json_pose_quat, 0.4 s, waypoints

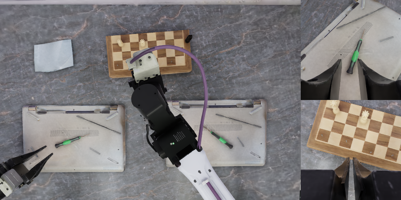R 515 23 131, 76 27 -59, 34 -94 0, 7. L 275 324 105, 60 -72 -35, -77 -64 -1, 25. Camera 457 5 739, -3 0 -100, 0 -100 0
{"right": {"position": [0.515, 0.023, 0.131], "rotation": [0.078, -0.877, -0.152, -0.448], "gripper": 0.007}, "left": {"position": [0.275, 0.324, 0.105], "rotation": [0.240, 0.743, -0.348, 0.519], "gripper": 0.025}}

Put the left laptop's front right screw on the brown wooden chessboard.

{"right": {"position": [0.515, 0.024, 0.139], "rotation": [0.082, -0.873, -0.150, -0.456]}, "left": {"position": [0.275, 0.322, 0.107], "rotation": [0.244, 0.738, -0.348, 0.524], "gripper": 0.026}}
